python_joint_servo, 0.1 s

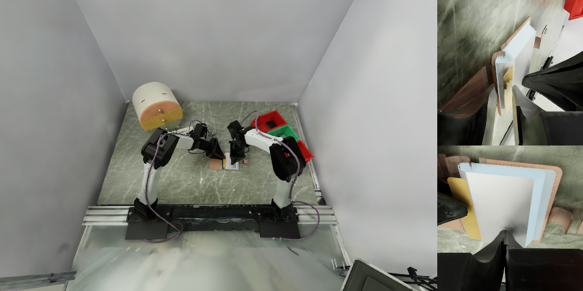R joints 30 109 71 -45 -7 32, 274 -100 33, 7 19 -98, -4 -98 -19, 0. L joints -30 128 70 4 51 -45, 311 -46 21, -4 -87 -48, -1 -48 88, 14. Camera -188 9 956, 52 -3 -85, -1 -100 3
right.servo_j([0.530, 1.895, 1.243, -0.779, -0.119, 0.564])
right.gripper.move(0.000)
left.servo_j([-0.531, 2.226, 1.228, 0.071, 0.883, -0.790])
left.gripper.move(0.014)

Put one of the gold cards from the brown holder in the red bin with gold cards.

right.servo_j([0.536, 1.911, 1.229, -0.755, -0.102, 0.567])
left.servo_j([-0.530, 2.223, 1.220, 0.091, 0.889, -0.792])
left.gripper.move(0.000)
